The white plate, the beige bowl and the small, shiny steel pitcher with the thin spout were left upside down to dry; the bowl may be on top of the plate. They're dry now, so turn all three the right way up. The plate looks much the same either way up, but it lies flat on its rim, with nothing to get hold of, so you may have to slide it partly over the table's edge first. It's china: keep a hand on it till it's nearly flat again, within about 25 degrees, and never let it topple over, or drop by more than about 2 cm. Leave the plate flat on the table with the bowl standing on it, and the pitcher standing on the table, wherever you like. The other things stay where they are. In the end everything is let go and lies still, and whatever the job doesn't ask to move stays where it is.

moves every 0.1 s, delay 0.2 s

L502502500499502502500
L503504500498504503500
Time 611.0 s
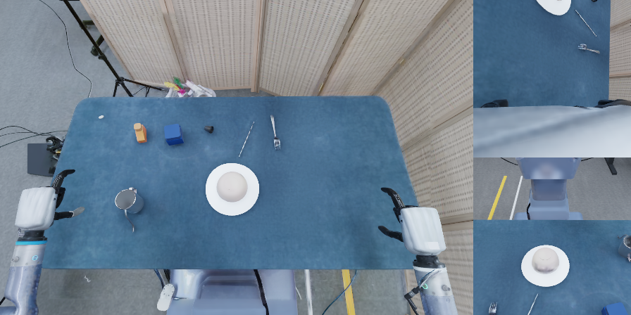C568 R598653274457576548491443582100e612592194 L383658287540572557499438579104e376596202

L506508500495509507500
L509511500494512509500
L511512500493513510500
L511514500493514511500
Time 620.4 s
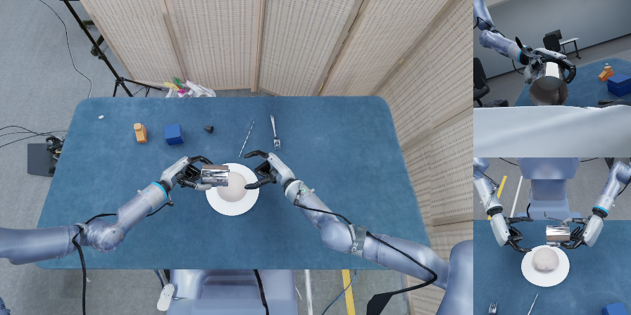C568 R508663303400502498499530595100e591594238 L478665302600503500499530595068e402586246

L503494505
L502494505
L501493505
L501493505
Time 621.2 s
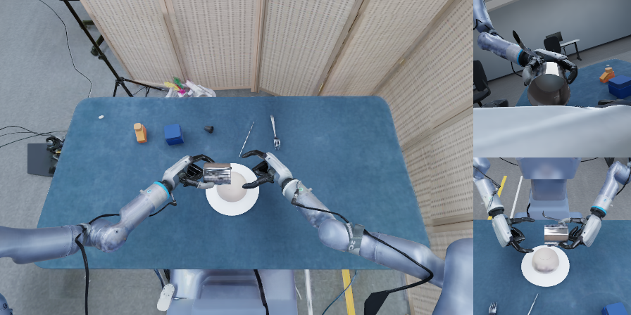C568 R507663303400500498498531595100e590595239 L480664302600500502498530595068e402586246

hold
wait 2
R493500499
R486500498
R480501497
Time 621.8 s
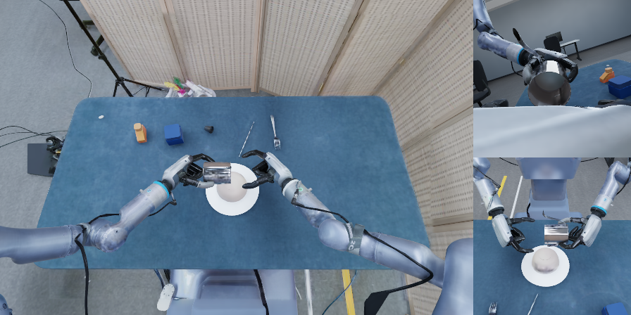C568 R506663304400500498498530595100e590595239 L480663303600500502498530595068e402586246

R482501498
R485501498
R489501498
R492501498
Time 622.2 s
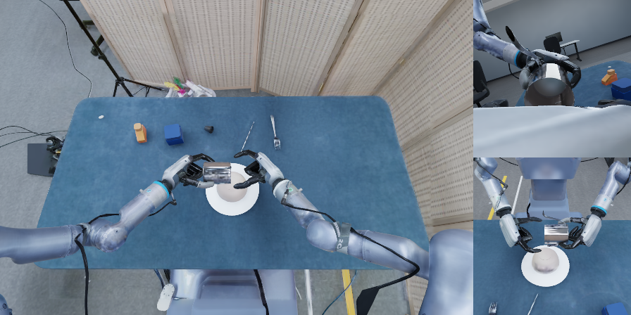C568 R500663303400500498498530595100e585595243 L480663303600500502498530595068e402586246

R493501499499499500494
R493501499499499500494
R492501499
R492501499
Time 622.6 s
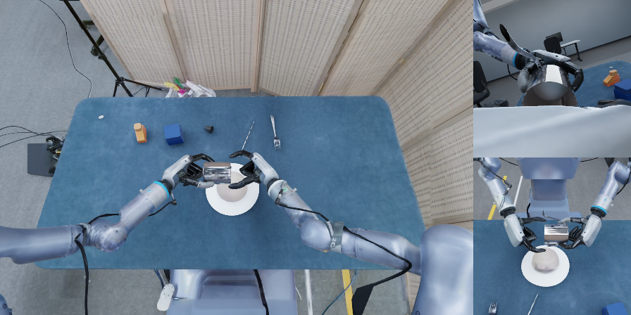C568 R496663303400500498498531595098e583596244 L480663303600500502498530595068e402586246

R494501499
R498501499
hold
R500501499500500499460
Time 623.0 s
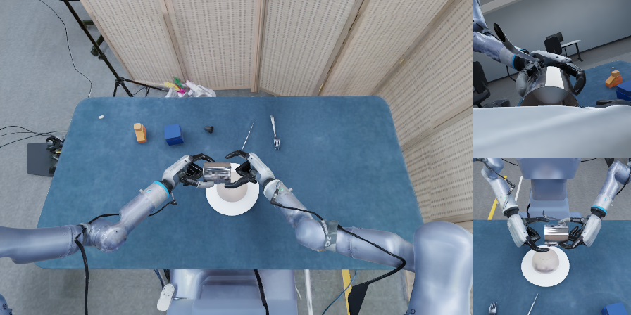C568 R494663303400500498498531595096e581596246 L480663303600500502498530595068e402586246

R500501499500500499460
R500501499500500500460
R502501500500500500460 L502500499
R501501501500500500460 L502500499
